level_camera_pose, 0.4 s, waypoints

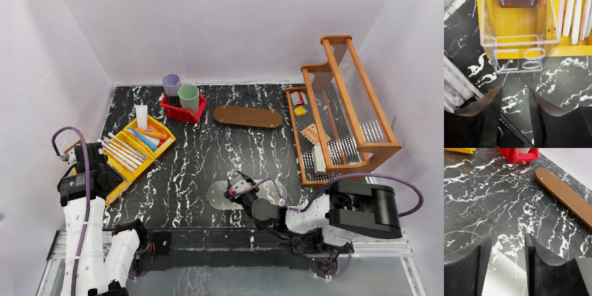R 26 733 319, -51 6 86, 79 -36 50, 39. L -376 686 276, -46 79 40, 63 -3 78, 29. Camera 849, -2 86 51, 100 2 0
R506683330449506586579464550039 L406672319454579540563497578029

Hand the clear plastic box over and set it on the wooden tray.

R505683329449504586580465549038 L404675318453580537562500579028
